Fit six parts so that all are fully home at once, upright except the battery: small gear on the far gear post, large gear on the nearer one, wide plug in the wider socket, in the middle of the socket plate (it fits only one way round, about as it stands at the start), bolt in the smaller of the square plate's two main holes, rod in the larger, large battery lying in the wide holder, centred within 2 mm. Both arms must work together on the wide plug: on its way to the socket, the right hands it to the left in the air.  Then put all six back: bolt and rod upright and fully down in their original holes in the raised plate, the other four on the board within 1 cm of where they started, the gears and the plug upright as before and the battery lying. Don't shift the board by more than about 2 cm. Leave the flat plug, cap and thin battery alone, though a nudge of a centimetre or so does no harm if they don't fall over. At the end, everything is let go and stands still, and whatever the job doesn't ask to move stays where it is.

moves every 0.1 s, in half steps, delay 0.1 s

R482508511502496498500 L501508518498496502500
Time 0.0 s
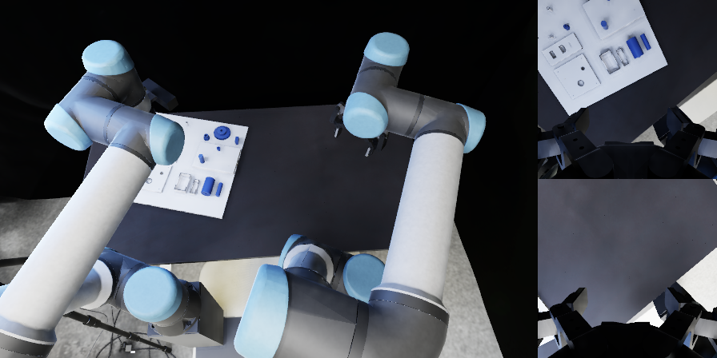C560 R551681378500600500576500435085 L427679371501600501577500436085

R466518520507494497500 L501516537493492503500
R420544546515486495460 L505540584484482507460
R391564561520480491460 L507556615478474510460
R362586576525474488460 L510580646473468513460
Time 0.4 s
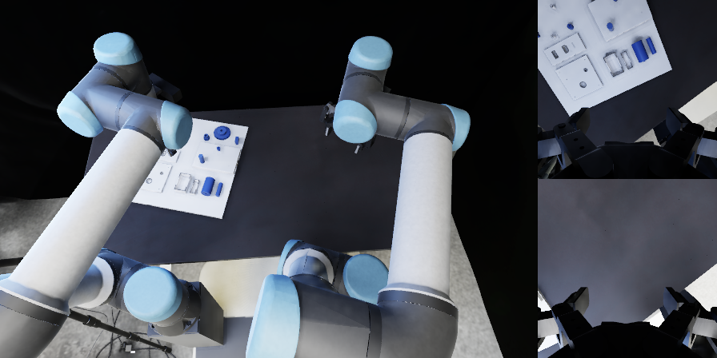C560 R540687385503600508581503441066 L428685384498600493582498444068

R360596578525474486466 L509588650471466515464
R357602580525474488481 L508594654471466515479
R357604580523474488491 L508594654471466515489
R358602578525474488500 L507594650473468513500
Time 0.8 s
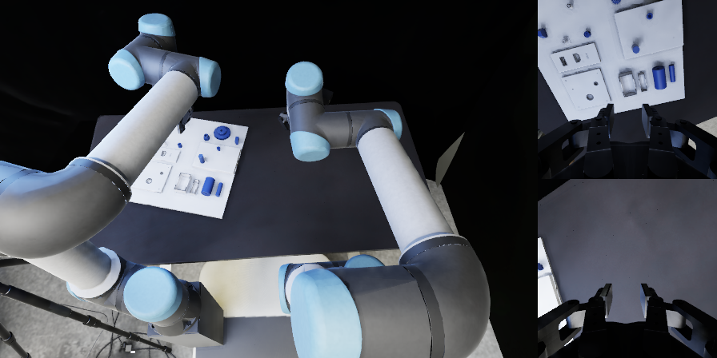C560 R514703400508596526590505456032 L430700412492597475593498463031

R358604576525474486500 L508594646471468513500
R358604576525474488500 L506592611478474510500
R358604578525474488500 L503592582482480509500
R362600576525476488500 L500574535491492504500
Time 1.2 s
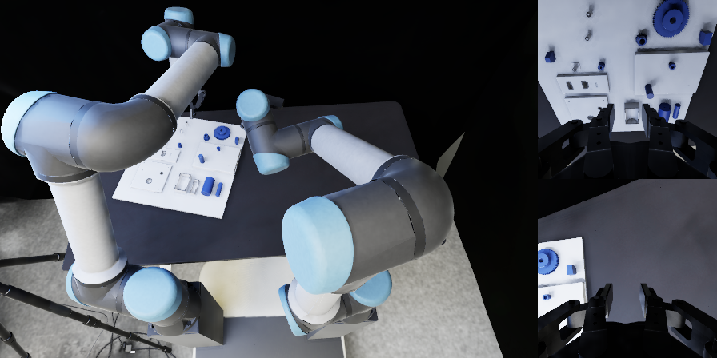C560 R488721415509590542596504472031 L431717433491591461598500479031

R366600575525476486500 L499560516
R400592555518482489500 L498534498
R430586538511486494500 L498522498
R471560513505494497500 L499508496
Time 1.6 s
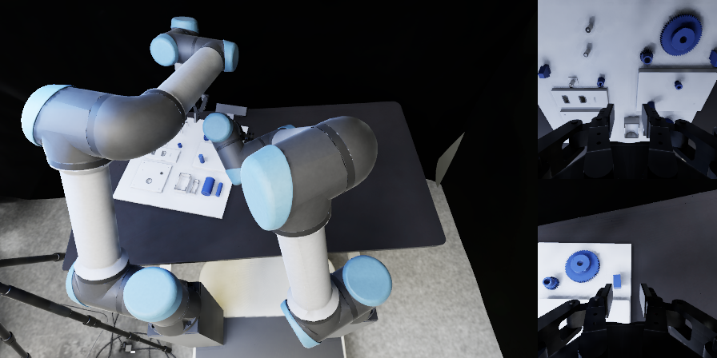C560 R469737426508583555599501484031 L431724436491591459598500480031

R487544504 L499508496
R501520496 L499506496
R503512496 L499506496
R503506496 L499504496
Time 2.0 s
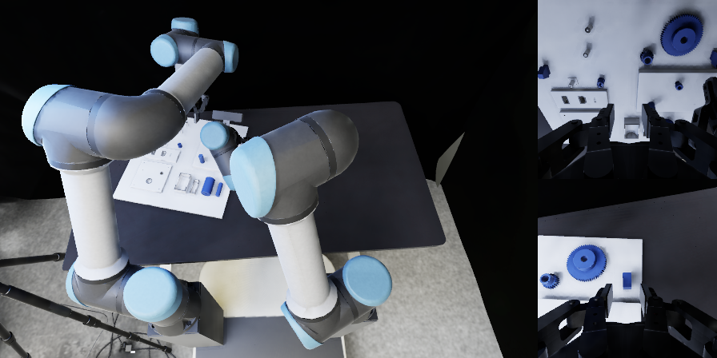C560 R467742427508582556599500485031 L431724436491591459598500480031

R503506496 L499502496
R503506496 L500502498
R503504496
R500504498
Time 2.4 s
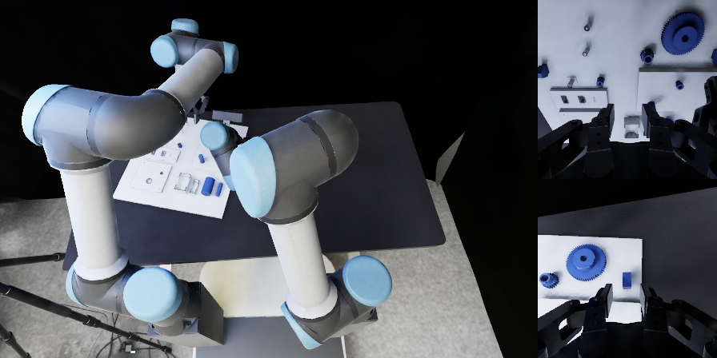C560 R467742427508583556599500485031 L431725435491590458598500480031

hold
hold
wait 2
R501512504500498500500
R501526508500496500500
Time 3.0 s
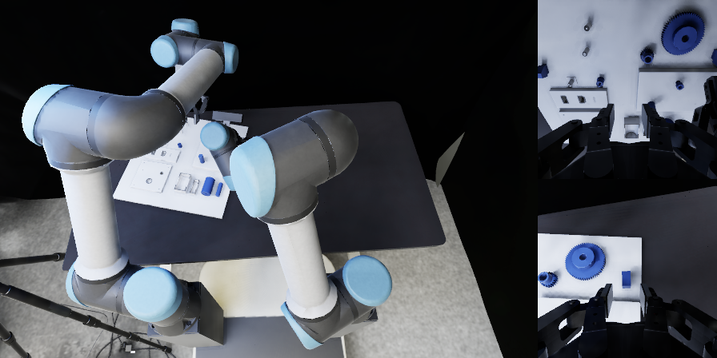C560 R467743427508583556599500485031 L431725435491590458598500480031

R502536511
R502538511
R502528511498500502495
R501520508500500502495
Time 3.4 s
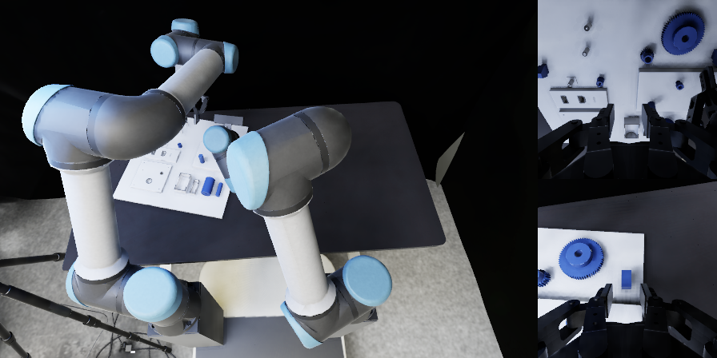C560 R468749429508583555599500487031 L431725435491590458598500480031

R501506506500500500488
R501504504500500500493
R500500502500500500494
hold
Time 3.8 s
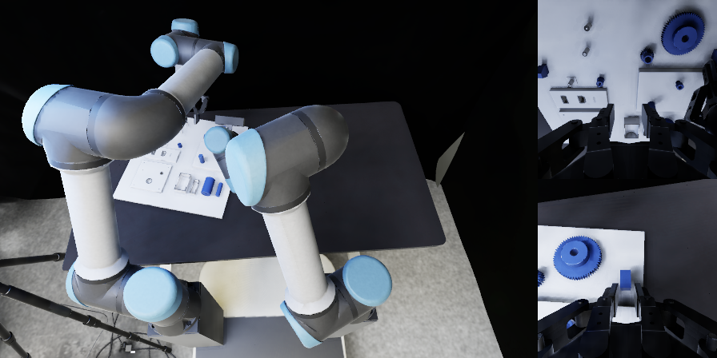C560 R468750429508583555599500487019 L431725435491590458598500480031

hold
hold
hold
R500498500500500500481
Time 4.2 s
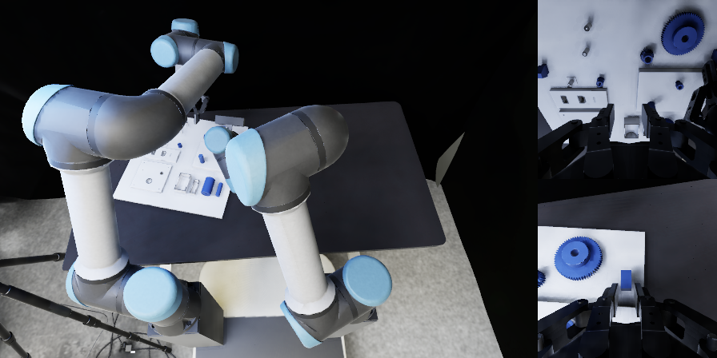C560 R468750429507583555599500487019 L431725435491590458598500480031

R500498500500500500481
R500496500500500500484
R500494502500500500489
R500484502500500500489
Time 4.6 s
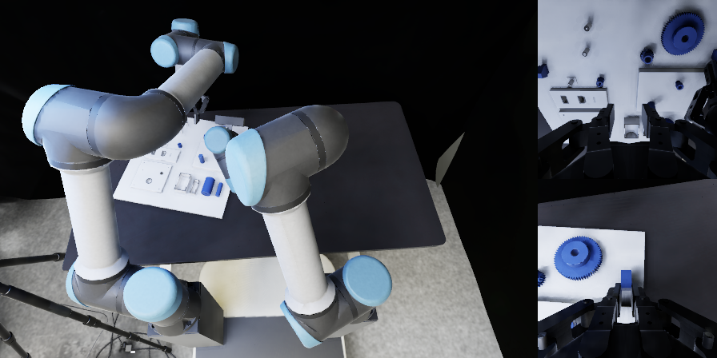C560 R468750429508583555599500487011 L431725435491590458598500480031

R500474502500500500489
R500442500
R500414502
R492412501
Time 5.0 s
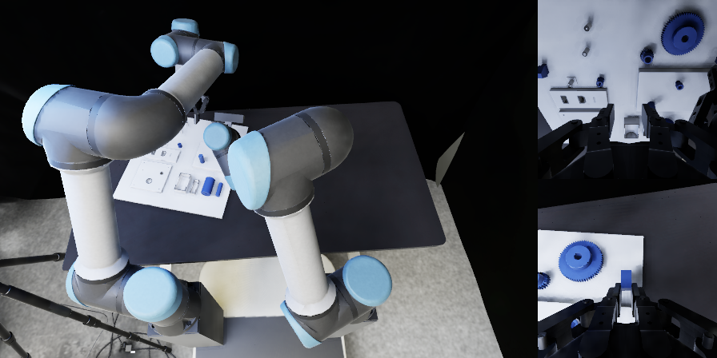C560 R468742429508583555599499487011 L431725435491590458598500480031

R486430501
R446464496502502500490
R410480492502504500490
R362496485502506500490
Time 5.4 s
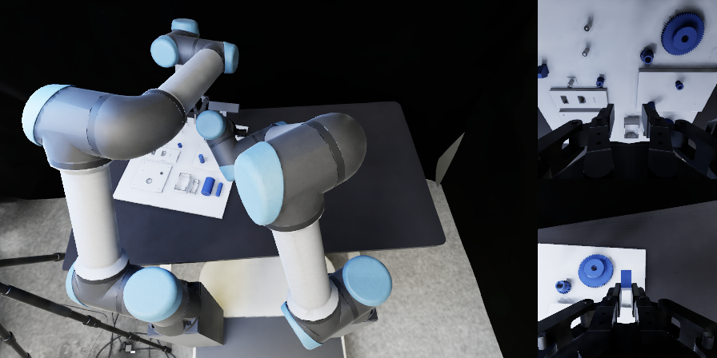C560 R460734429508583555599500486011 L431725435491590458598500480031

R348498484500508500490
R352500485500508500490
R368500486500506500490
R417502489
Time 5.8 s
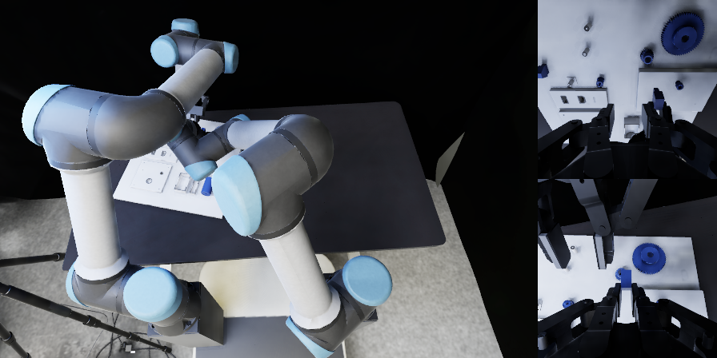C560 R435734426511583555598500481011 L431725435491590458598500480031

R452502493
R488500498
R494498499
hold
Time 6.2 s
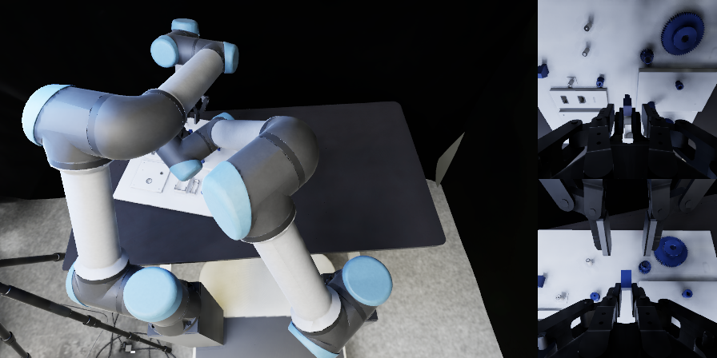C560 R429734425511583555598500481011 L431725435491590458598500480031

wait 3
L499512496502500500500
L498526489
L497536485
L495538483
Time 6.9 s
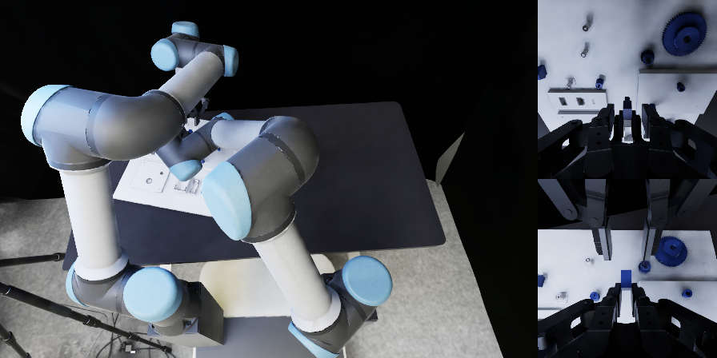C560 R429734425511583555598500481011 L431728434491591459598501480031

L496530487502500500495
L496520489502500500495
L497510495502500500488
L497506495500500500493
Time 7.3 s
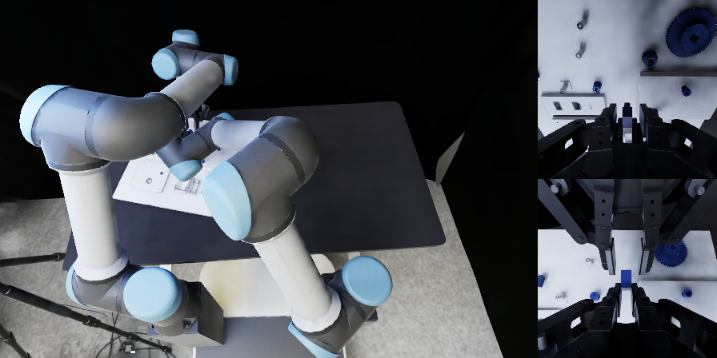C560 R429734425511583555598500481011 L430732432491591460598501480026

L498504498500500500493
L498504498
L498504498
L498504498
hold
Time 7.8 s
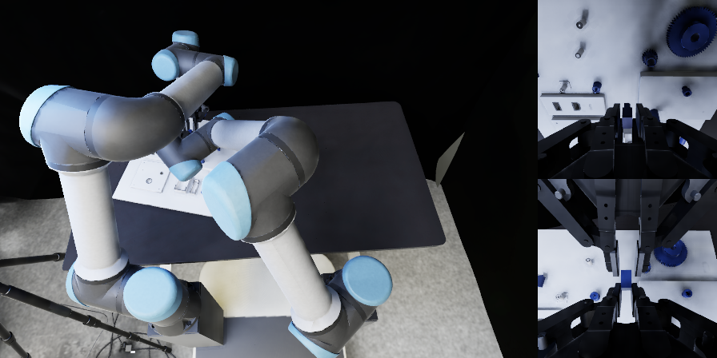C560 R429734425511583555598500481011 L430732432491591460598501480019

hold
hold
L500500500500500500481
L500498500500500500481
L500498500500500500482
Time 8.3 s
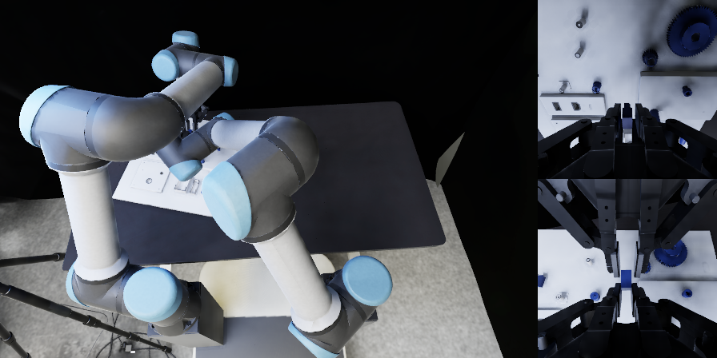C560 R429734425511583555598500481011 L430732432491591460598501480011

L500500500498500500489
R500500500500500500519 L502500500498500500489
R500500498500500500519 L502500500500500500489
R496500477500500500519
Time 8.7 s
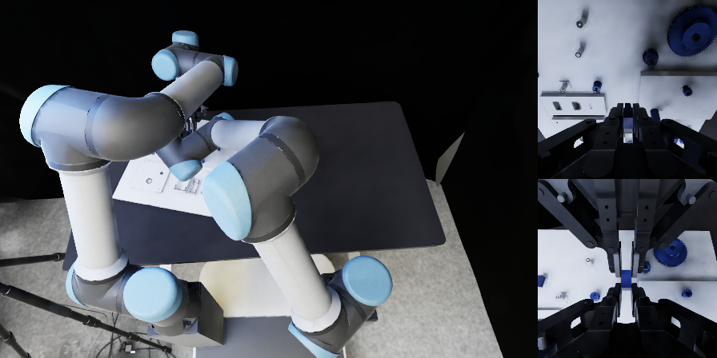C560 R429734425511583555598500481022 L430732432491591460598501480011

R491502458500500500508
R500502431 L500500500
R514504421 L498500500
R564502441 L471500491
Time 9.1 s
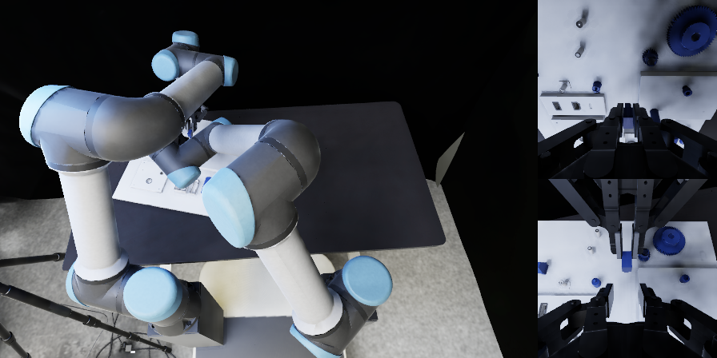C560 R428734415511583555598500481030 L430732432491591460598501480011

R603502470 L444500482
R640498493498502502500 L398506467
R647494496 L373512460
R649474487491508504507 L379532462
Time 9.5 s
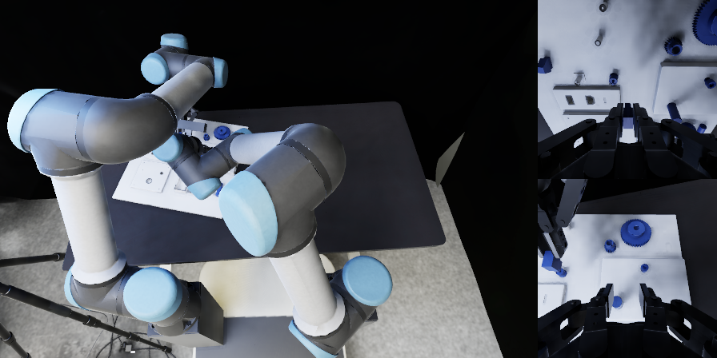C560 R449733411510583554598501480030 L416733427491591460598501480011

R643458473487512506507 L404546470
R635440460480518509512 L450554485
R632436455480518509507 L475552491
R633432453478520510512 L496536497
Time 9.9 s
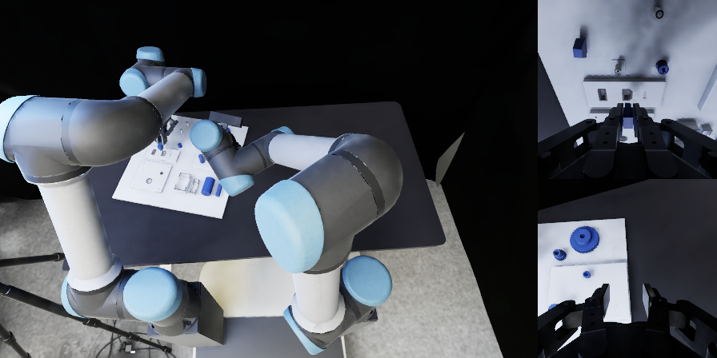C560 R474723406511589545596502471043 L404741424491591461598501480011

R633434451478520510507 L496522497
R633434451478520510514 L498508500
R631434451478518510507 L498506498
R631434451478520510512 L498504498
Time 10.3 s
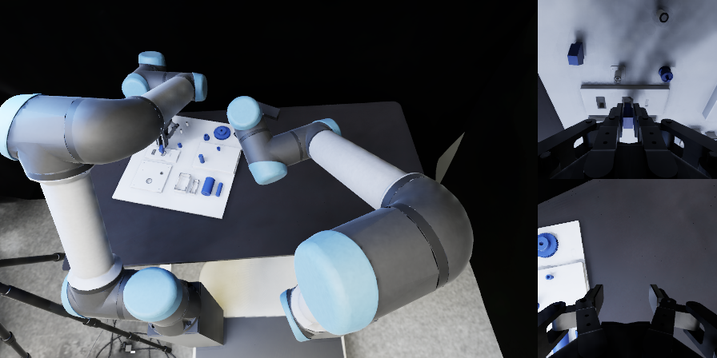C560 R497710397510594532591504460057 L404743424491591461598501480011

R631434451478520510506 L498504498
R631436451478520510513 L498504500
R631434453478518510507
R629432452478518510513
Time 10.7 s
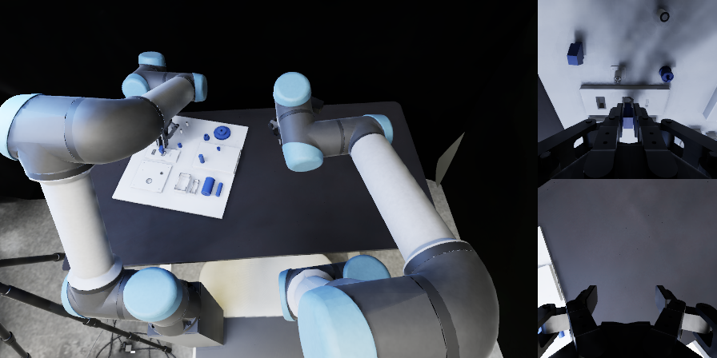C560 R521698388507598517586503448070 L403744424491591460598501480011

R628430454480520511507
R624432456480520511514
R621434459482518511507
R589452468484512507507
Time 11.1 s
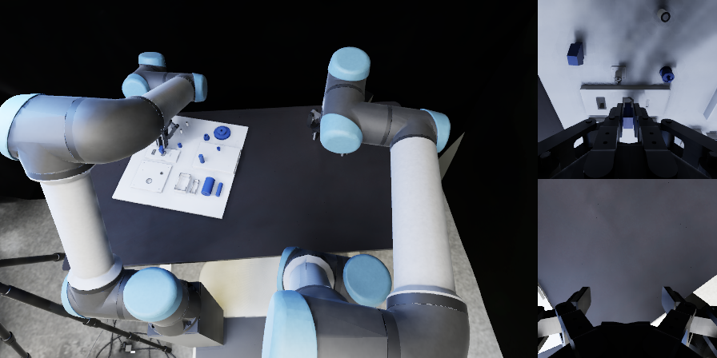C560 R544685380502600504579501438084 L403744424491591460598501480011

R563468479491510504500
R526488491496504501500
R513494498
hold
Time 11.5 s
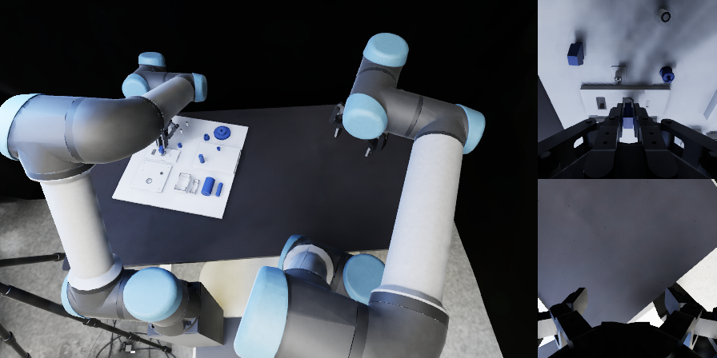C560 R551681377501600500576500436085 L403744424491591460598501480011

hold
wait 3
L500500498502500500490
hold
hold
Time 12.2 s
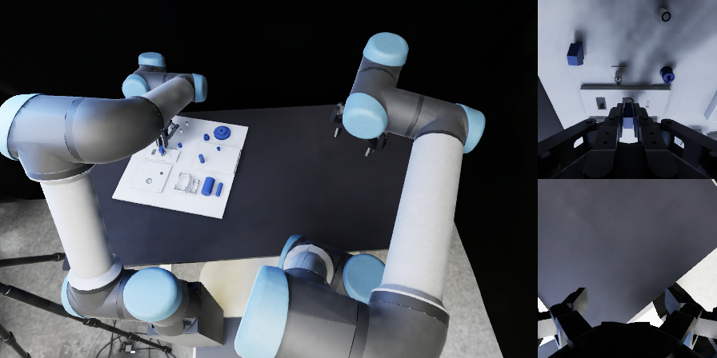C560 R551681378501600500576500436085 L403744423491592461598501480011

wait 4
L502500500
L500502500
hold
hold
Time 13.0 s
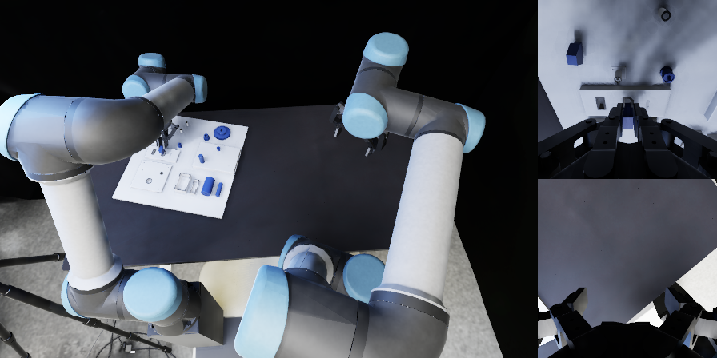C560 R551681378500600500576500436085 L403744423491592461598501480011

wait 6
L500504500
L500508500
L500510500
L500510500
L500512500
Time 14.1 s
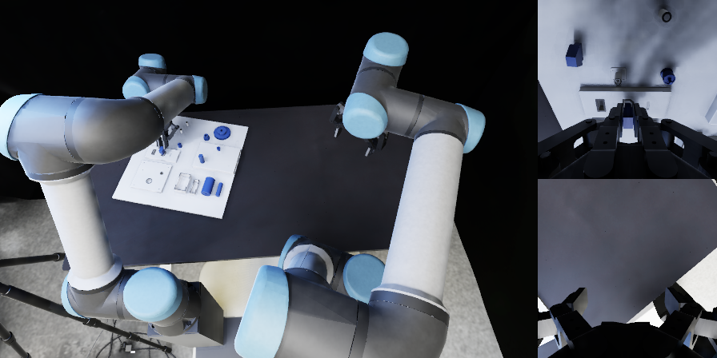C560 R551681378500600500576500436085 L403745424491592461598501480011

L500512498
L500516498
L500516498
L500514500
